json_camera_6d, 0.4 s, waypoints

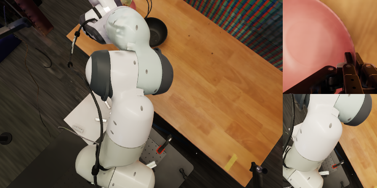R -147 -382 1045, 9 3 100, -41 91 1, 3. Camera 1006, 0 -20 -98
{"arm": {"position": [-0.147, -0.382, 1.045], "rotation": [0.910, 0.404, -0.092, -0.405, 0.914, 0.006], "gripper": 0.003}}

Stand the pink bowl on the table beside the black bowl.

{"arm": {"position": [-0.149, -0.389, 1.053], "rotation": [0.902, 0.424, -0.086, -0.423, 0.906, 0.025], "gripper": 0.036}}
